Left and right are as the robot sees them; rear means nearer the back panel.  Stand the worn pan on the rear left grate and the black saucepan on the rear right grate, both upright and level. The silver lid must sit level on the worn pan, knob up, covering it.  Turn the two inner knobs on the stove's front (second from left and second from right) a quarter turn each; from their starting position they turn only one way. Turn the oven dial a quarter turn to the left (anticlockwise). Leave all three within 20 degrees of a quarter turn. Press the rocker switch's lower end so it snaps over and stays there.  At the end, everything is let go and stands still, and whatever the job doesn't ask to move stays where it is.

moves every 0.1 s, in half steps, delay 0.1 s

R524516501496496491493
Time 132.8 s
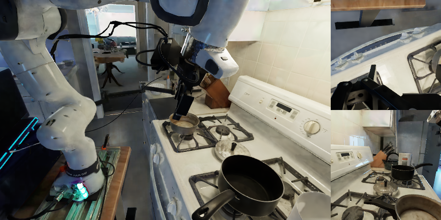C528 R511561356475593526510476597087e413498367

R550534503494492481493
R571550505490486472487
R577560508489484469492
R569556506488484471494
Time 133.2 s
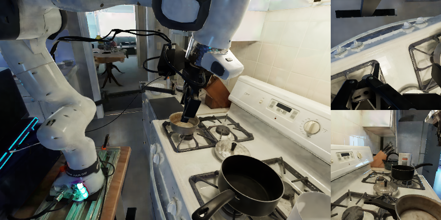C528 R521566357485596522504478597071e414498367

R568556503486484470491
R570556500486482470491
R565552500486484470495
R567554501486482470491
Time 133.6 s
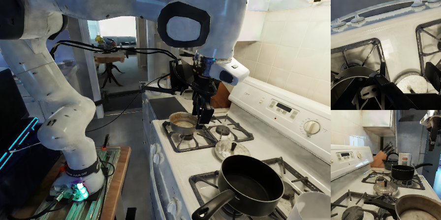C528 R532574358498599516494483598062e415497367

R572554501486482470491
R565550500485484472492
R569552502486484470492
R569552502486484470492
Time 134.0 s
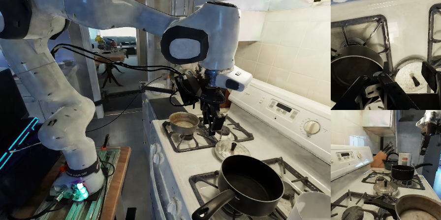C528 R543581359512599511486491599051e417497367

R564550502487484473494
R543536500489486481500
R537530499490488484491
R534522500490490484491
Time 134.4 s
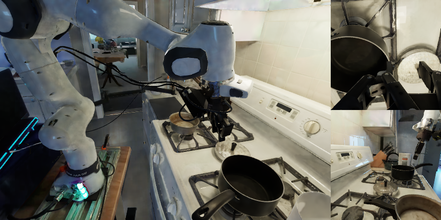C528 R551588359522597508480497598041e421497367

R534520500490490484495
R529520501492490485500
R522518500493492487500
R519516498494492490500
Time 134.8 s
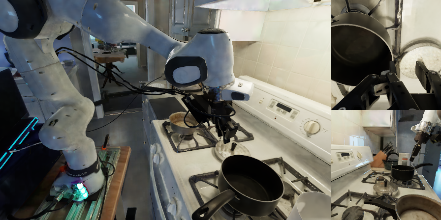C528 R556590359529596506477501597036e423497368

R518514500494494490500
R518512500496494491500
R518512500496494491500
R513510500495494493500
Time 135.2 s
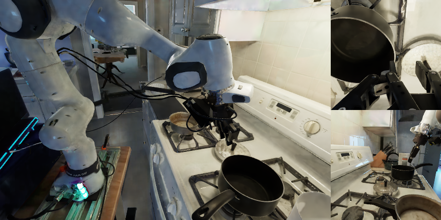C528 R559592359532595505475503597036e424497368

R509508500496494494500
R504504500497494496500
R502502501497496496500
hold
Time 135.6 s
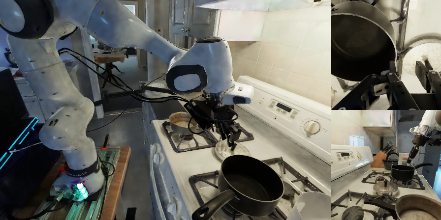C528 R560593359533594505474504597036e425497368

hold
hold
hold
hold
